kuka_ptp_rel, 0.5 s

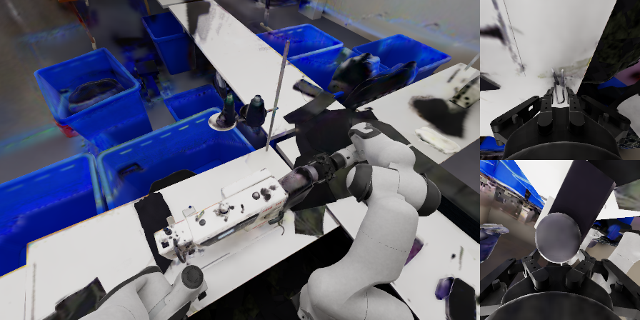R joints -49 49 -7 -83 50 51 -42, 420 -529 223, -1 100 0, -88 -1 -47, 84. L joints 27 5 -43 -167 56 147 -31, 247 243 28, -6 44 -90, -99 -11 1, 25. Camera 149 0 1004, 52 -27 -81, -46 -89 0

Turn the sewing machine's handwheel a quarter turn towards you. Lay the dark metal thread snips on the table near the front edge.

R: PTP_REL {A1 -0.77, A2 -2.28, A3 0.13, A4 0.48, A5 -1.05, A6 -1.33, A7 -0.65}
R: GRIP(85.0)
L: PTP_REL {A1 -1.77, A2 -12.02, A3 -4.69, A4 -2.90, A5 -22.13, A6 0.83, A7 16.66}
L: GRIP(51.3)
